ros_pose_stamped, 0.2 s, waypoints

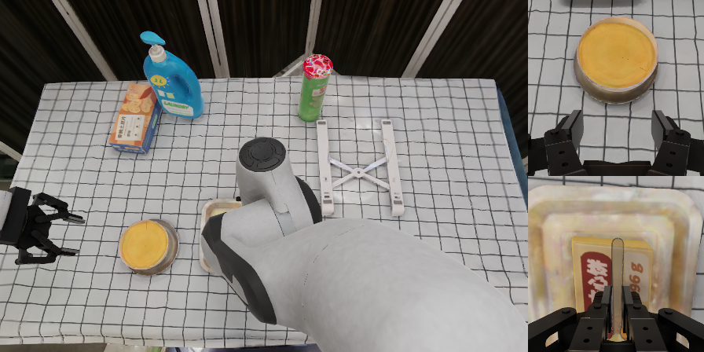R 406 13 77, -10 -2 -99, -99 -10 10, 8. L 335 410 154, 5 -50 -87, -100 -10 0, 55. Camera 227 -13 839, 38 5 -92, 10 -100 -2
right_pose: {position: {x: 0.4063, y: 0.0132, z: 0.0767}, orientation: {x: 0.741, y: -0.670, z: -0.032, w: 0.041}}
right_gripper: {position: 0.0078}
left_pose: {position: {x: 0.3354, y: 0.4102, z: 0.1542}, orientation: {x: 0.716, y: -0.648, z: 0.191, w: 0.174}}
left_gripper: {position: 0.0548}

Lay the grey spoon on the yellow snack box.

right_pose: {position: {x: 0.4053, y: 0.0206, z: 0.0643}, orientation: {x: 0.737, y: -0.674, z: -0.033, w: 0.039}}
right_gripper: {position: 0.0002}
left_pose: {position: {x: 0.3354, y: 0.4101, z: 0.1543}, orientation: {x: 0.714, y: -0.651, z: 0.193, w: 0.172}}
left_gripper: {position: 0.0550}
